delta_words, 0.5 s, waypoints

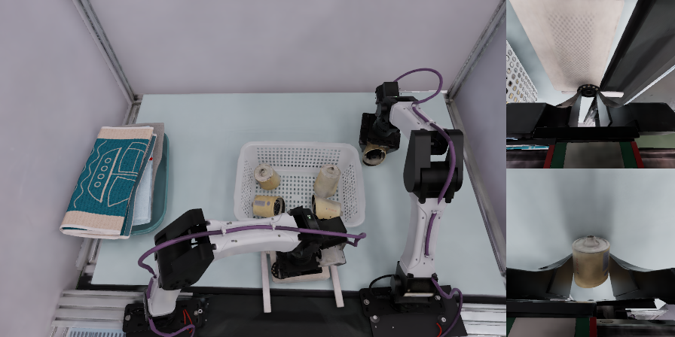R 332 932 650, 6 95 32, 98 1 -21, 63. L 23 898 262, -1 100 0, 14 0 -99, 33. Camera 959, -5 84 53, 100 6 0

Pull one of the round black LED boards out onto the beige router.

R right 5 down 4 near 3 cw 1 tipright 1 close 41 L down 13 near 3 tipaway 0 close 32
